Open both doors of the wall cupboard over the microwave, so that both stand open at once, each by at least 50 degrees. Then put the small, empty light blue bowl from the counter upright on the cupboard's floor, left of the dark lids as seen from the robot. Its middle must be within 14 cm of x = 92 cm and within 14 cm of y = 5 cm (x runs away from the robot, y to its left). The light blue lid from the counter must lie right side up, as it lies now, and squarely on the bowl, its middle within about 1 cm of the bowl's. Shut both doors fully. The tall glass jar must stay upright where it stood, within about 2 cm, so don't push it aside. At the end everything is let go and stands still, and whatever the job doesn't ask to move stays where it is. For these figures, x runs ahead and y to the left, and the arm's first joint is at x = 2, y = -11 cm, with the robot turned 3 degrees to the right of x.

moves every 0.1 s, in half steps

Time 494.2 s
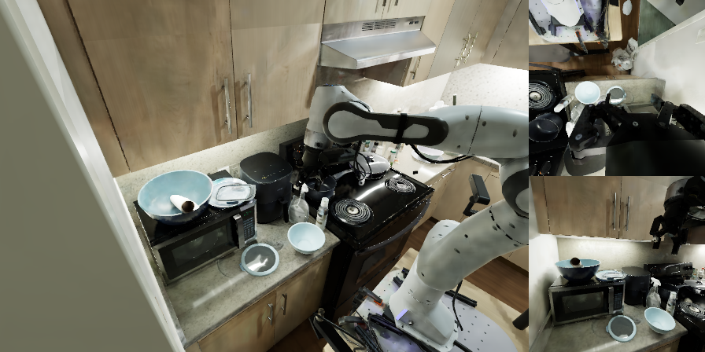C535 R534638414488598482419480445087e643577360

R468472524513500506495
R438444546527498513495
R409418566538498518491
R395404575544498520494
R388400578544500520490
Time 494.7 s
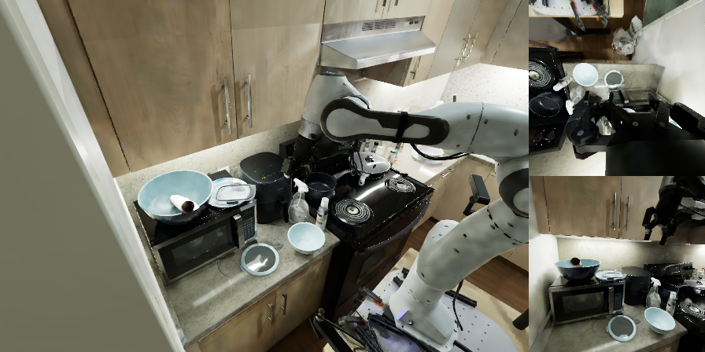C535 R523627422478598501422483440075e640576362

R387402582544502520495
R386402586542502519491
R387402587542502519495
R385400588542502519489
R385400588542502519494
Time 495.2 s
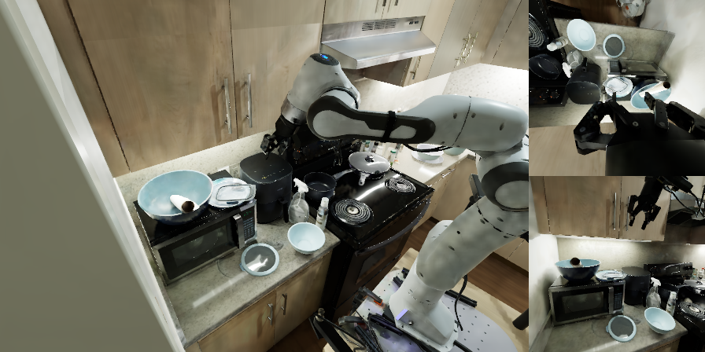C535 R505611435467591525424490436065e633576366

R384400586542502521490
R384398586544500522495
R384398586544500522491
R384398586541500523495
R414426561528500517500
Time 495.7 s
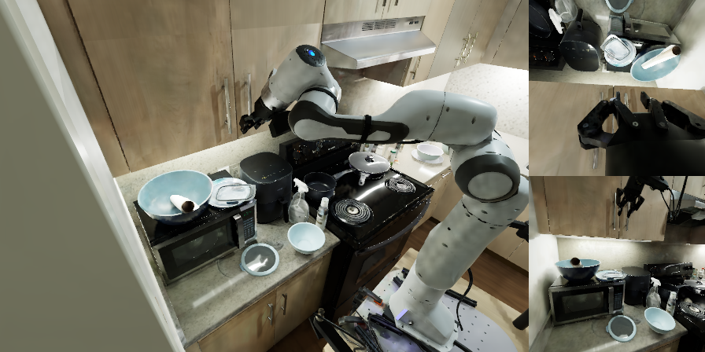C535 R484592450455573551426500433049e622576374

R445454542514502510500
R471474525506502506500
R485480514
R491484510
R493488508
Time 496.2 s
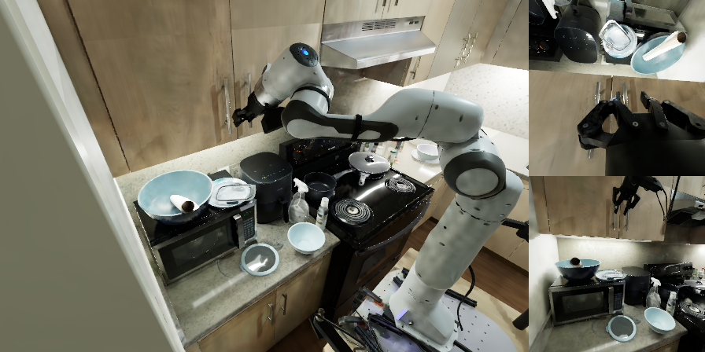C535 R479588453453570554426501433050e618577377

R493492508
R494496506
R496500505
hold
hold
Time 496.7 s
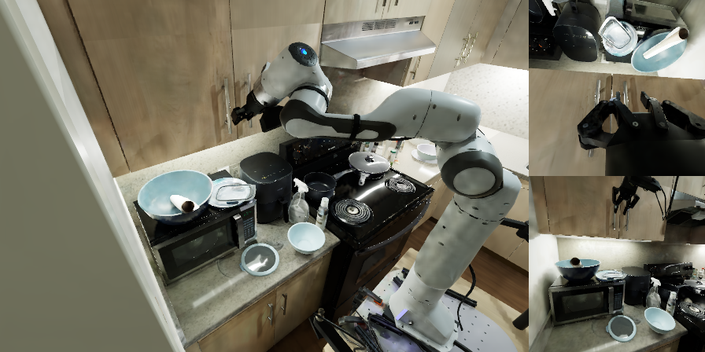C535 R479587454452569555425501434050e617577378

hold
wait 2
R481496519498504499500
R462494543498506499500
R459496546497506497500
R450500554495504496500
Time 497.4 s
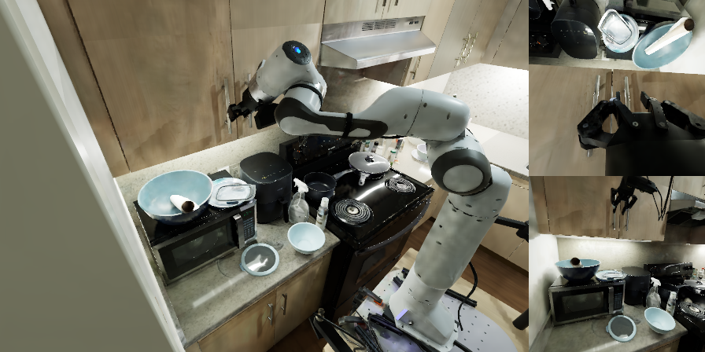C535 R475586458452568556424500435050e614579381

R445500556495504496500
R450498547495502496500
R455498536
R466498521
R477498507
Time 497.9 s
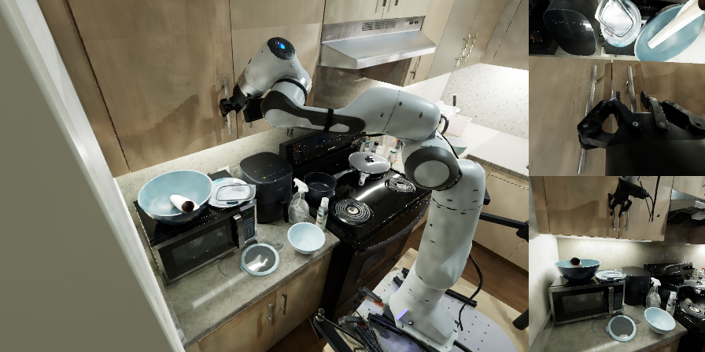C535 R467586469453568556423499437050e603584391

R486498498498498493460
R494500492500498494460
R497502489500498494460
R502504488500498494463
R502504488498498493472
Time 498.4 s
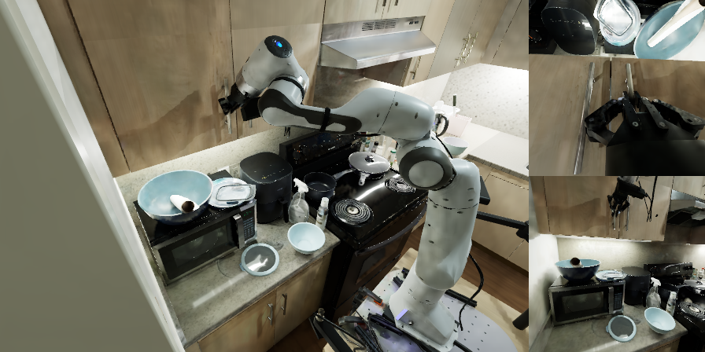C535 R466585469453568556423499437016e601585392

R501504490500498494481
R503504497500498494486
R503504499501498496486
R500504500501498498486
R500504500
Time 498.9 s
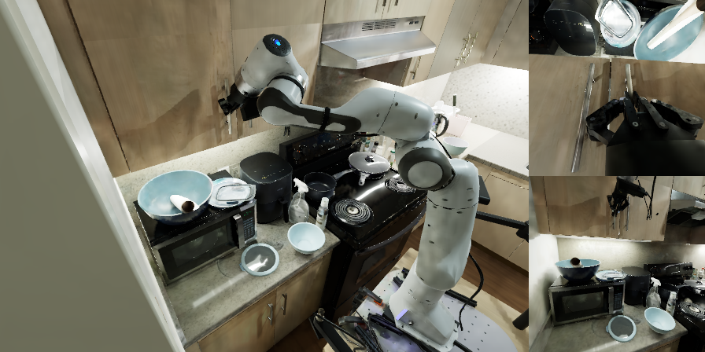C535 R466585468454569556423500436013e600586392

R500504500
R500504500
R500504500
R512504481500502500490
R523504461501504503490
R533504433503508503490
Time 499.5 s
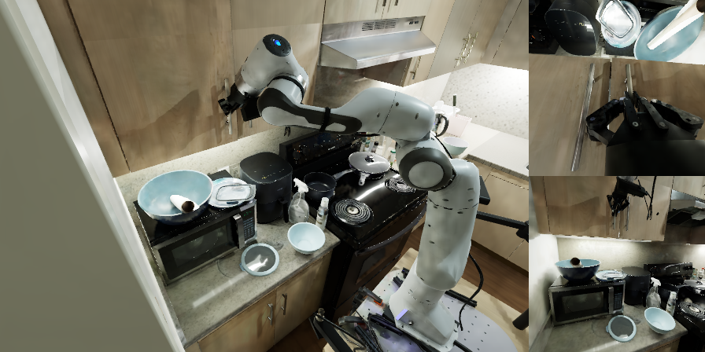C535 R466585468455569556423501436013e601585392

R544504411505512506490
R549504396506514506490
R545504386508514509490
R543502381508512509490
R538502382508512509490
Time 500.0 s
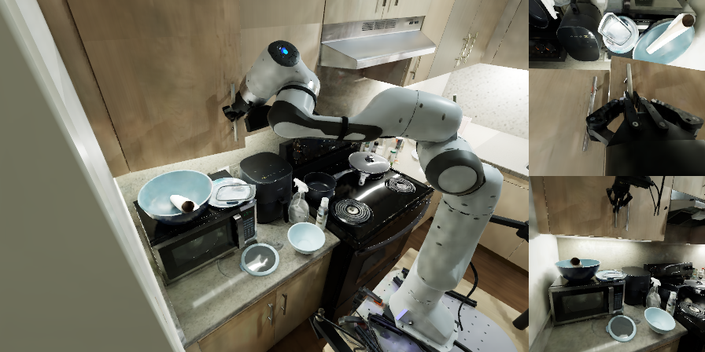C535 R473585452459568561418502443013e610580381

R533502380507512511490
R528502381509512511490
R524502382510512509490
R518502380510510509490
R514502381510510509490
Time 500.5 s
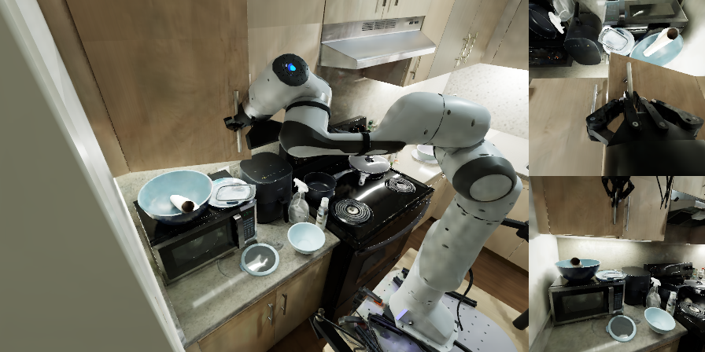C535 R478585434462564567414502449013e617577373

R511502384510510509490
R504502386510512509490
R499502389508512509490
R498502393508512509490
R493502395508512509490
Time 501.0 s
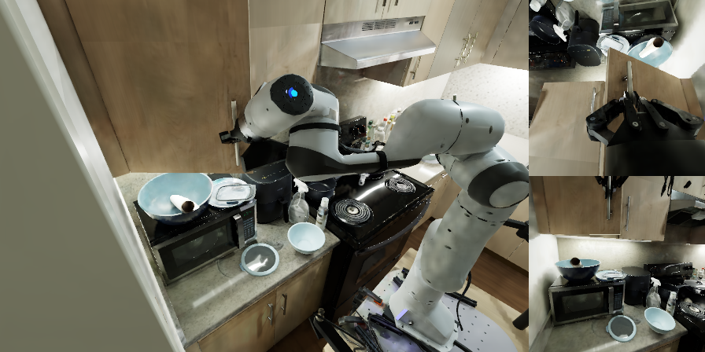C535 R477585414464559572412502453013e618577369

R488500398508514509490
R486500402506516508490
R482500402505516506490
R478502401505516506490
R477502405503516505490
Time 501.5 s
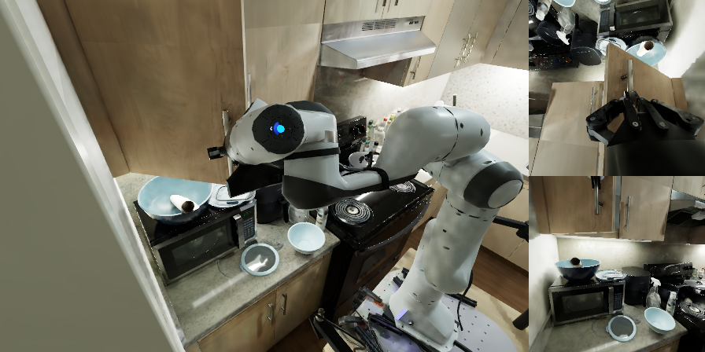C535 R474585397468553578408503460013e610579369

R482502423500512506490
R481502431498510506490
R481502440498508506490
R482502442498508506490
R482502444498506506490
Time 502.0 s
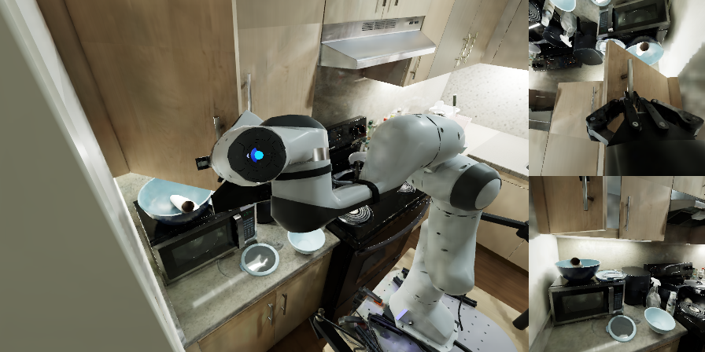C535 R471585388472551581406503465013e600583369

R482502449496504505490
R485502454496504505490
R486502456496502505490
R488502459496502505490
R488502459496502505490
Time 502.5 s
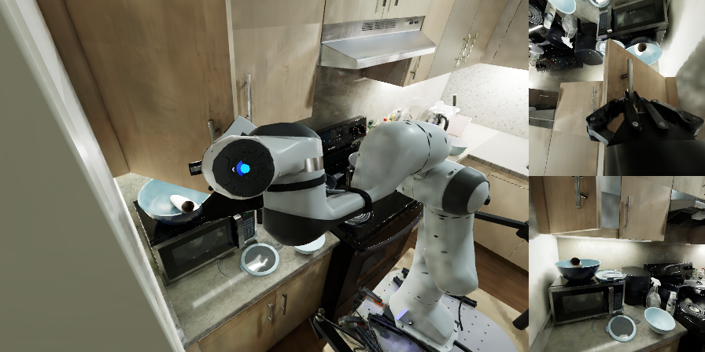C535 R469585384473550582405503467013e594586368

R489502461496502505490
R492502466496502505490
R494502471496500505490
R495502475494500505490
R497502476494500505490
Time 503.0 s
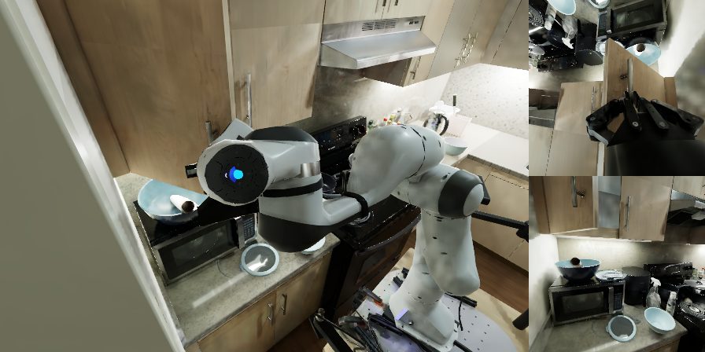C535 R468585382474550583405503468013e591588367

R498502479494500505490
R498502479496500505490
R500502481
R501502484
R502502488
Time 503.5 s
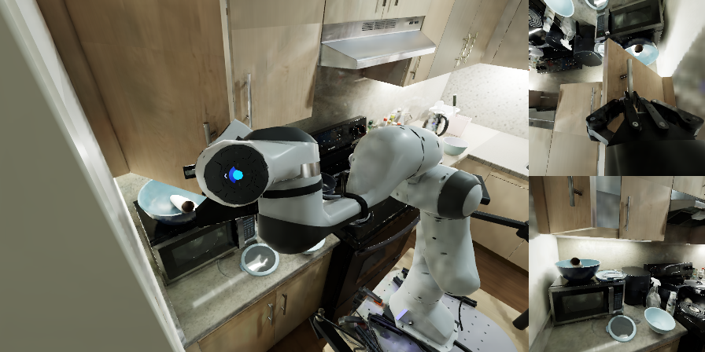C535 R467585381473550582405502468013e590588366

R504502489
R505502491
R505502491
R505502491
R504502493
R506502494
R506502494
R506502494
R506502494
R506502494
R504500495497500501525
R501500498497500501525
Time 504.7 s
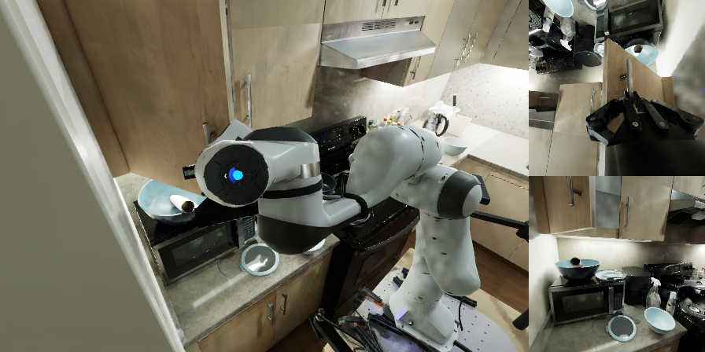C535 R467585380473550582405501468018e590589366

R509500469497500501524
R516498448499500502516
R521496433499502502507
R543492448
R561490471
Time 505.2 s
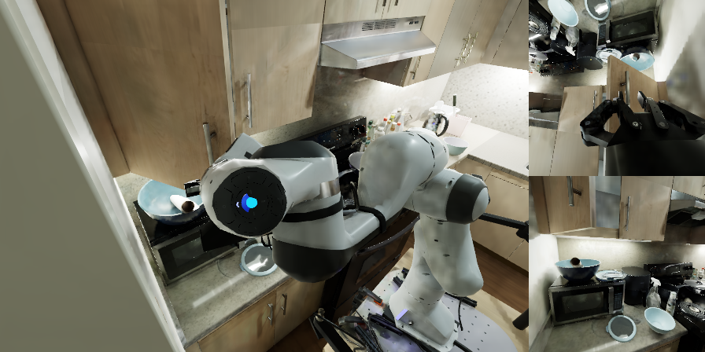C535 R472587367473552581405502468038e592588362

R571488495
R588484513
R602482521506504502500
R609484525508504502500
R582488527509502505500
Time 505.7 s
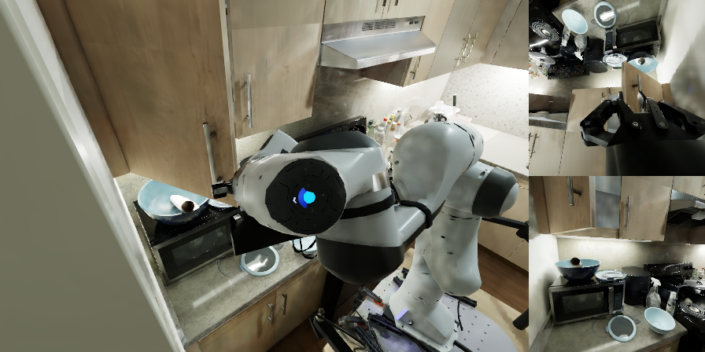C535 R487584363475555580405502469038e603582362

R578484524507504504507
R578482520505506504507
R583478515503508503505
R566482518504508501500
R564482543504506501505
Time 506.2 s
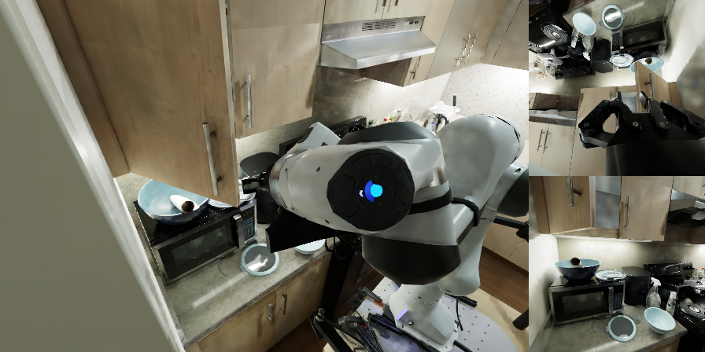C535 R500580361477555580404502471045e614579361

R563482566502506501505
R550486597503502499500
R531488616504496501500
R516494603506494502500
R507502607506492502500
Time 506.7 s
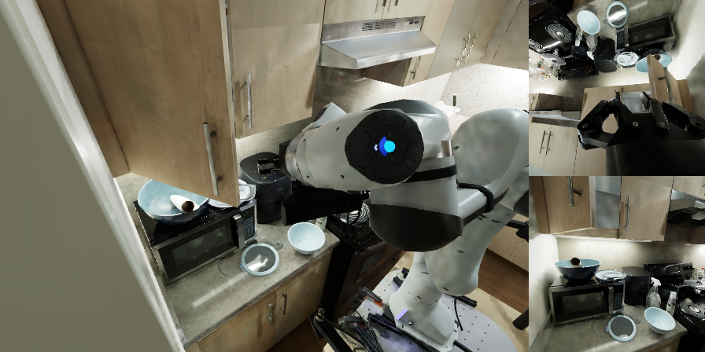C535 R507578372478556580404501473050e626576361

R500508609506490500500
R495510618504488499500
R500508596504490501500
R500508596504490501500
R501508599504488501500
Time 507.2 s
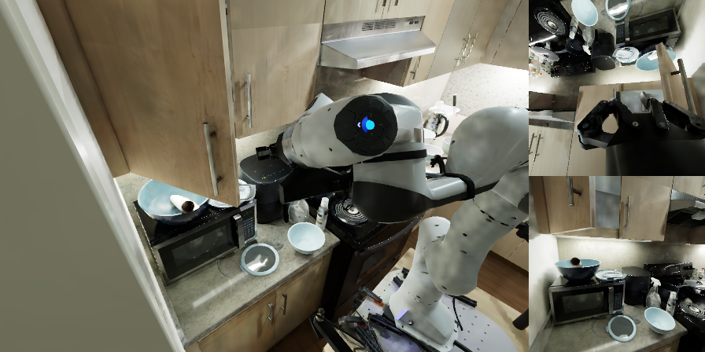C535 R505579387474556579405502468050e634576362

R497510610502486501500
R502508597502488501500
R503508599502488501500
R500508601502488501500
R500510609501486503500
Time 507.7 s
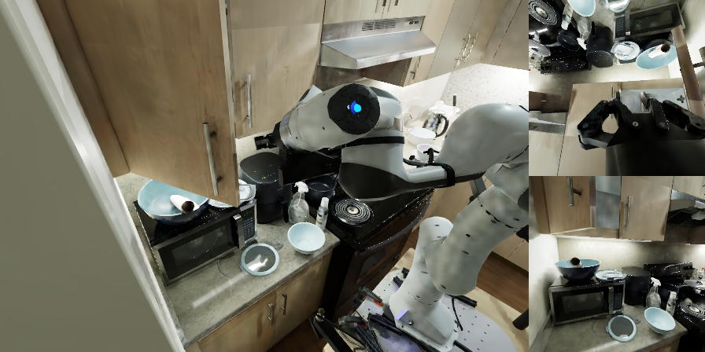C535 R502580402470556577407502462050e638576363

R503508593501488503500
R504508595501488503500
R503508597502486501500
R502508607502486501500
R505508592502488501500
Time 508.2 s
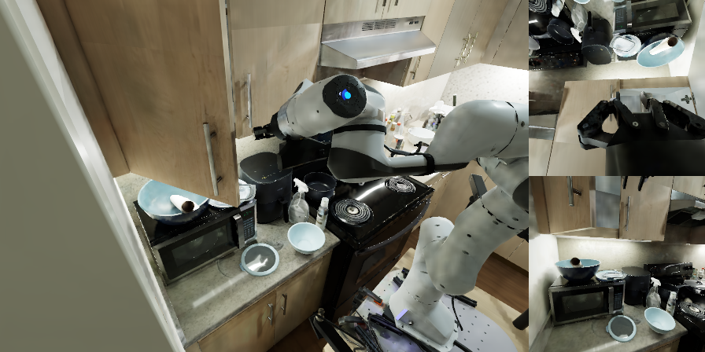C535 R500581417465556576410502457050e639576365

R505508594499488502500
R502508595499486502500
R501508605499486502500
R504506589501488503500
R503508593501488503500
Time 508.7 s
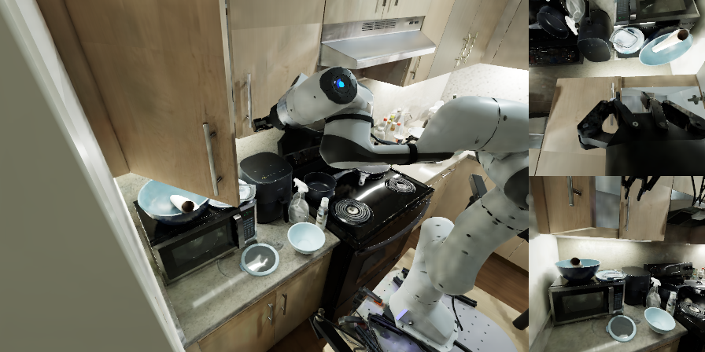C535 R498582430462556573412502453050e639576367

R498508596501486503500
R496510608499486502500
R500506590499488502500
R498506594501488503500
R495502597501488503500
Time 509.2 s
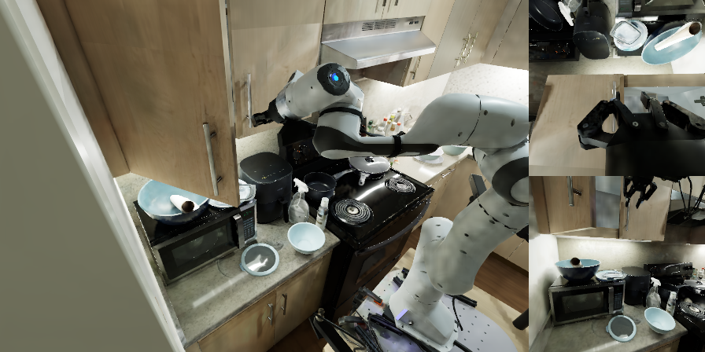C535 R496584444458557571415501448050e637575370

R495502603501486503500
R498498594501488503500
R498494587503490503500
R497490579503492505500
R498488573503492505500
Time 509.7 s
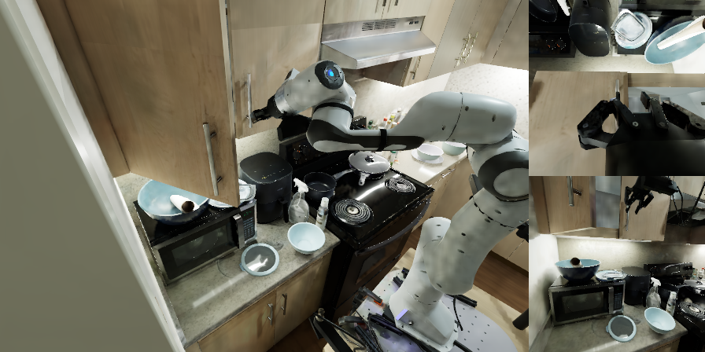C535 R494586457454558567418501443050e634575373

R500488567503492505500
R503486564503494505500
R505486558503494505500
R506486554503494505500
R507486552503496503500
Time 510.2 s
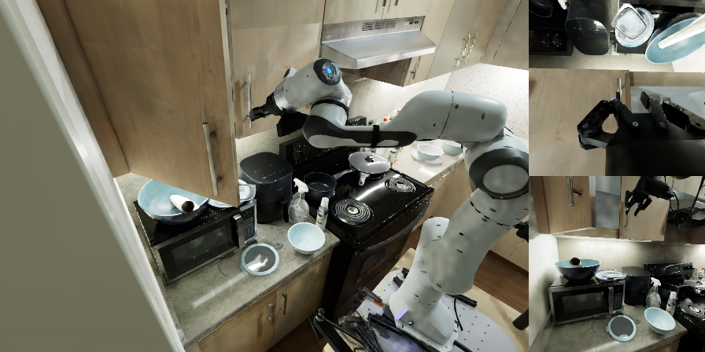C535 R493587463452558566420501440050e632575375

R507486550505496504500
R507484550505496506500
R509484547505496506500
R512484543503498505500
R514484538503498505500
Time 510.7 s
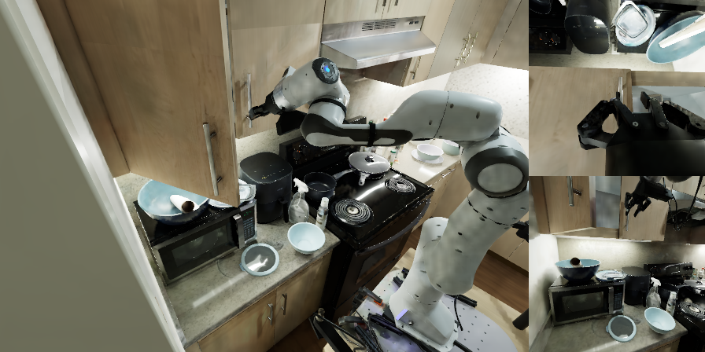C535 R492587465451558565420501440050e630576376

R512484535505498506500
R513484533505498506500
R515484534505498506500
R514488529
R509494518
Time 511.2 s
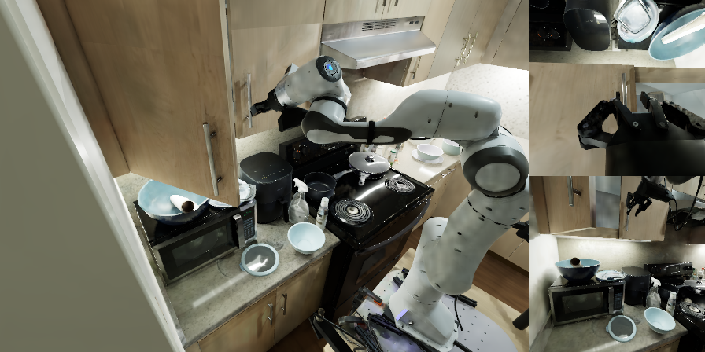C535 R493585469450556566421501439050e630576376

R505500506
R501504496
R500504494
R502506494
R502504494
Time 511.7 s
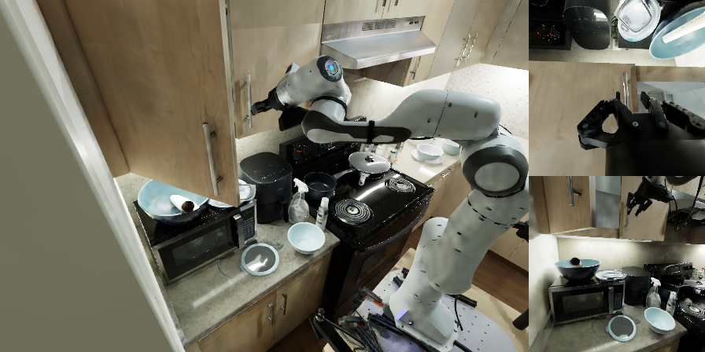C535 R493585470449555566421500439050e630576376

R501504496
R501500496
R503500497
R503498497
R503498497
R503498497
R486500519
R469500539
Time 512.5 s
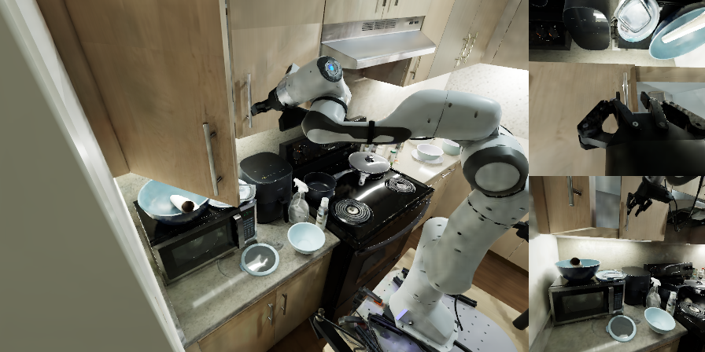C535 R493585470449556565421500439050e630576377

R458500556
R449496572
R449494570
R451492562
R461490546
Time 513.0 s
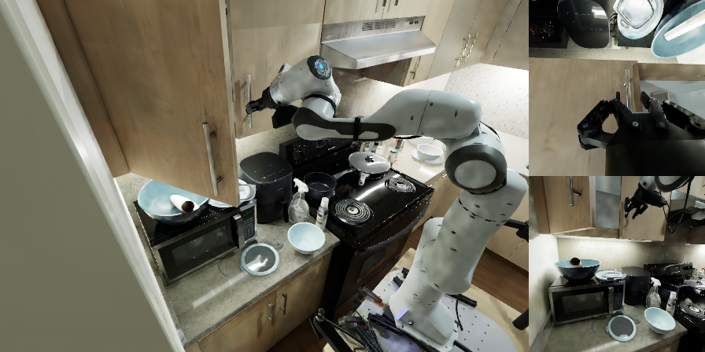C535 R488587478449557565421500438050e623577380

R470488535
R479488527503502499460
R485488522503502499460
R487490521503502499460
R490492520503502499463
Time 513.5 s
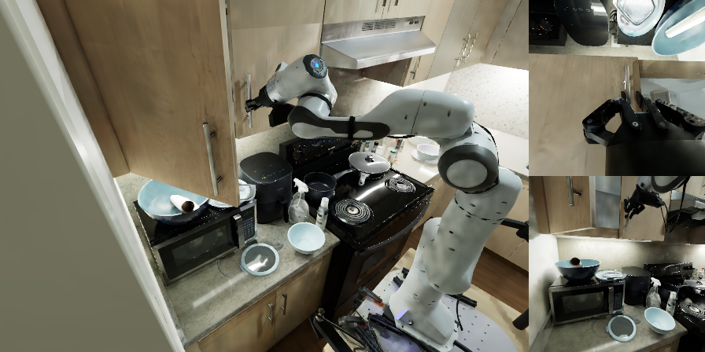C535 R486586479449556565421500438023e620577381

R490494518501502498472
R491496516501502498481
R490498512501502498488
R490498512500502500487
R490498512502502501487
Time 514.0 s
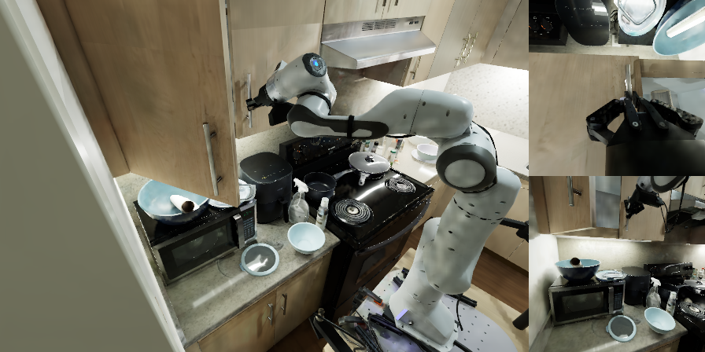C535 R486586480449556565421500438012e621577381

R490498512
R490498512
R490498512
R490498512
R504498495500498500490
R517498480501496498490
R538498459499492497490
R561498439497486497490
R575498427497484497490
R590498417497484497490
R602498414496484499490
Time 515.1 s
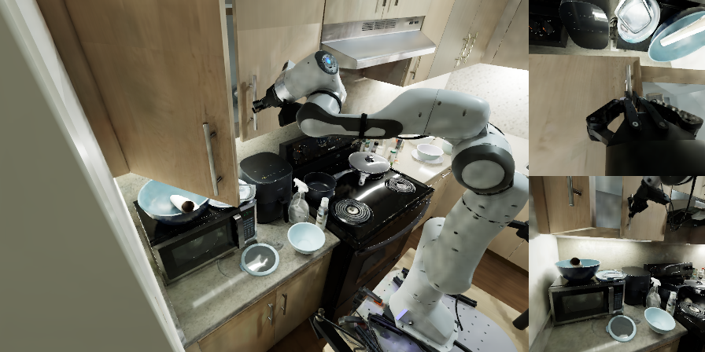C535 R492586473446559561426501433012e628576378

R601498418496486499490
R608498422496486499490
R613498426498486499490
R611498432496486499490
R616498437496486499490
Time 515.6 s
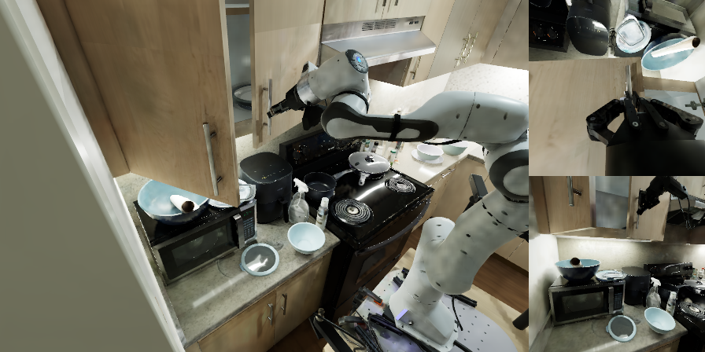C535 R506586463442561554432502426012e644576372

R621498441496486499490
R616498448496488499490
R621498454496488499490
R624498457496486499490
R618498463498488499490
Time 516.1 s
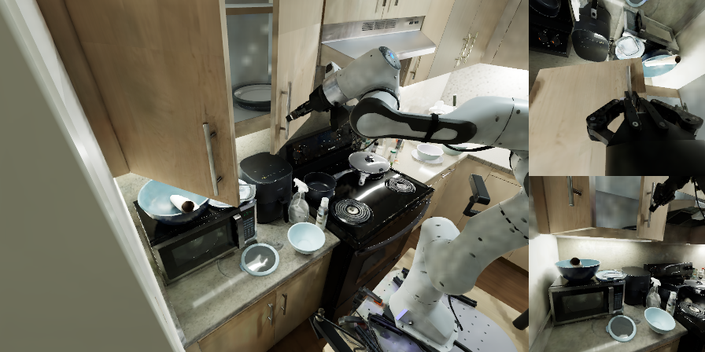C535 R521586455439563548440502420012e660580367

R623498469498488499490
R625498474498488499490
R620498478497488501490
R622498485497488501490
R622498490497488501490
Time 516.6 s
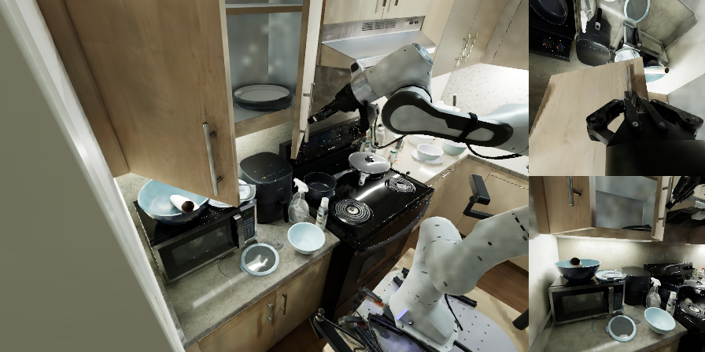C535 R539585450436566541447501415012e675587365

R617498494498490499490
R617498500498490499490
R618500505498490499490
R608500508499490502490
R609500515499490502490
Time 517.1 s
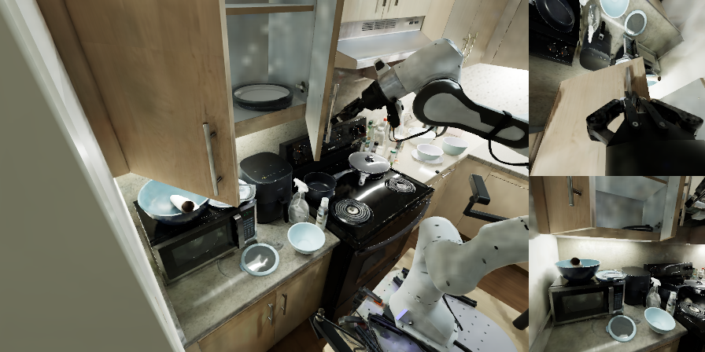C535 R556585449435568534454501411012e686594364

R605500518499490502490
R599500520500490500490
R574500519500494500490
R561500519498496499490
R551500518498496499490
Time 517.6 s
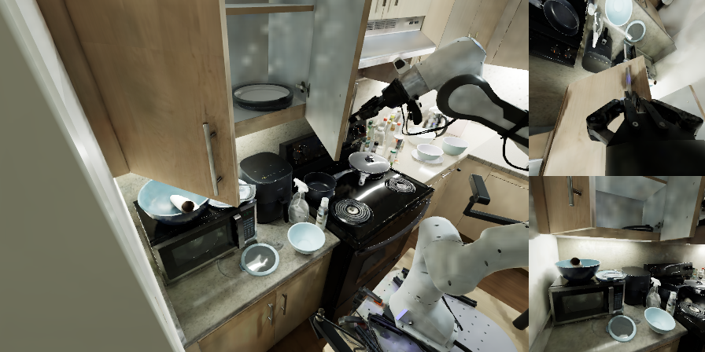C535 R572585451433568529461501408012e694602364

R547500519
R543500517498496499490
R539500516
R533500514
R531500516498500499490
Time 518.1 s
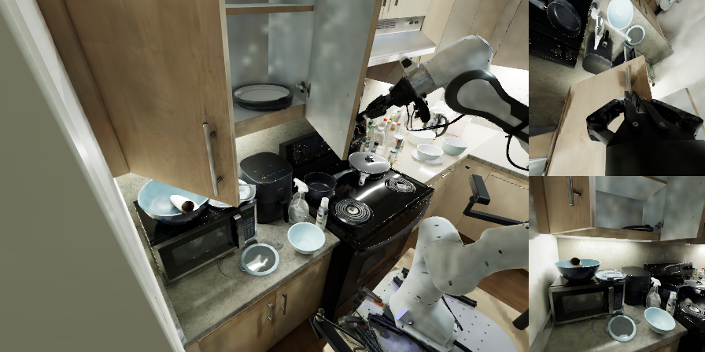C535 R577585452432568527464501407012e696604364

R529500515
R529500513498500499490
R526500512
R520500510
R514500509
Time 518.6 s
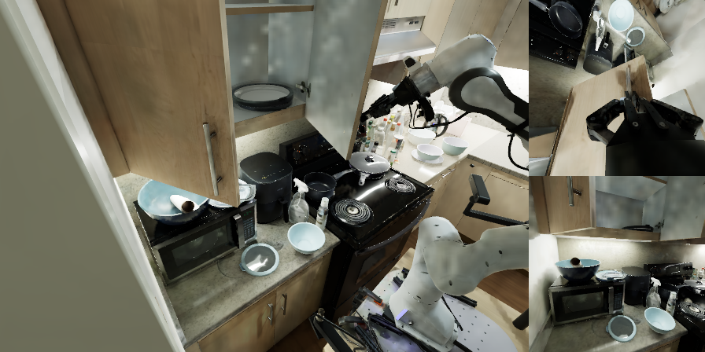C535 R580585453432569526465501406012e697605364

R510502507
R510502507
R508502507
R506502506
R505502506
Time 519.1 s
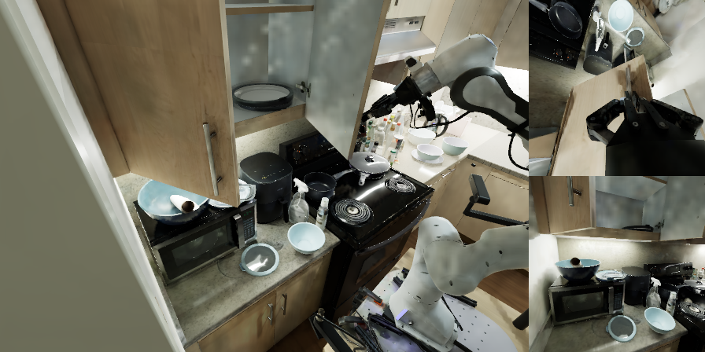C535 R582585453432569525465500406012e697605365

R503502505
R501502504
R499502504
R499502504
R499502504
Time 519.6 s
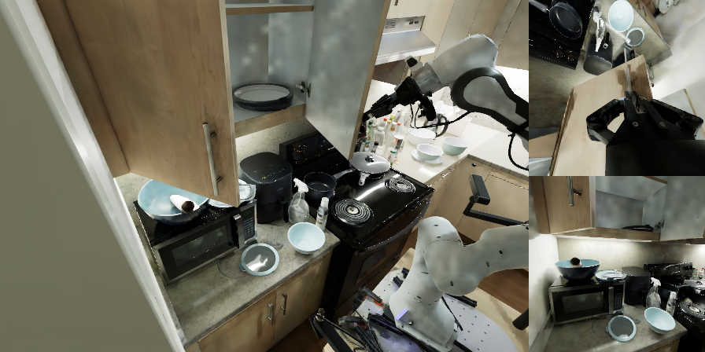C535 R582585454432569525465500406012e698606366

R499502504
R499502504
R499502504
R499502504
R499502504
R500500500501500498526
R501500498501500498526
R529500488501500498525
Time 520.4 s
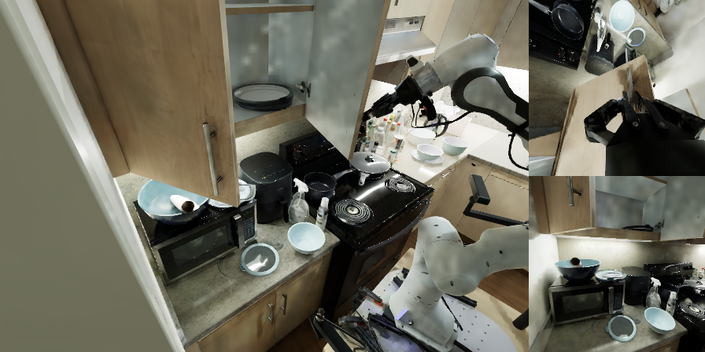C535 R583585455432569527463500407025e698607365

R553502470501498498516
R572504457499496497508
R560506428
R538508403
R513510389503494499500
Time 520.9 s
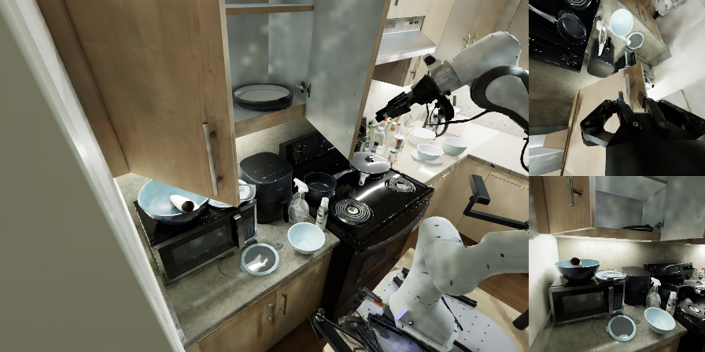C535 R593583449432569527463500407037e702612362

R489518379501496496500
R473526377499496496500
R467532377497496495500
R451544389495496490500
R441554400494496486500
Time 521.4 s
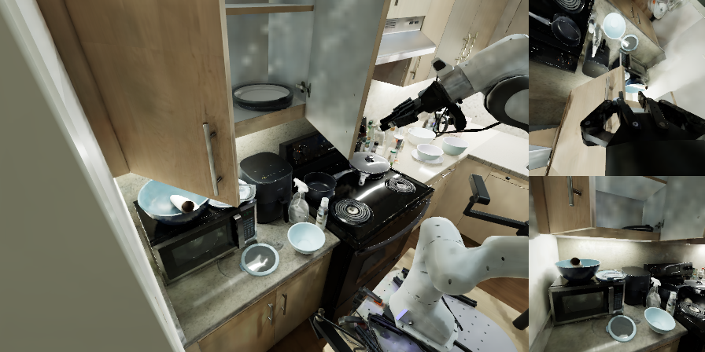C535 R590583434434569528462501407037e703616356

R433558412493496481500
R425564423492496479500
R418566433493496477500
R414568438491498474500
R431556452492498479500
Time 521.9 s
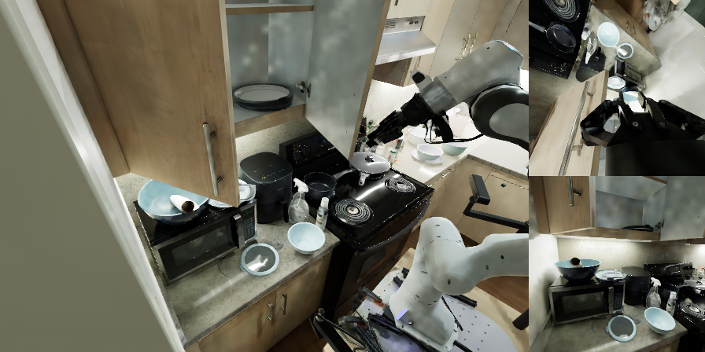C535 R577592422442577526463504407037e699610354

R429554453492498479505
R427556450492498479505
R420558446492498479500
R433550452493498483500
R430552455491498482500
